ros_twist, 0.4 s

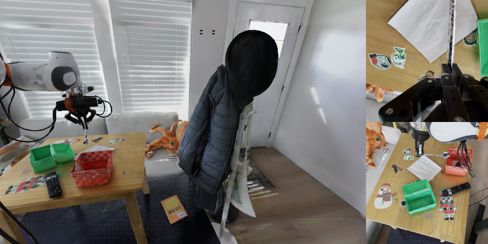R 679 79 155, 14 6 -99, -52 85 -2, 8. Camera 15 -434 478, 92 2 -39, 3 -100 1

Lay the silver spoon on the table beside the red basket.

twist: {linear: {x: 0.022, y: -0.147, z: -0.006}, angular: {x: -0.06, y: 0.09, z: -0.03}}
gripper: {position: 0.000}
